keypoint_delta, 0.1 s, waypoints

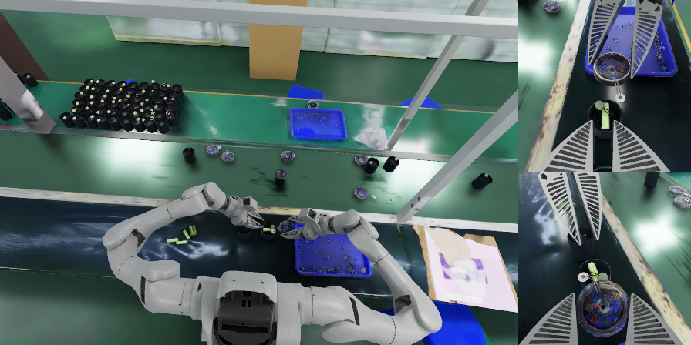R 148 1188 497, -62 74 25, 37 0 93, 68. L 27 1176 512, 59 81 2, 1 1 -100, 22. Camera 1301, 2 83 55, 100 -2 0

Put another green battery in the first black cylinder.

R487503487506502512499501492 L406504489495502502496503493
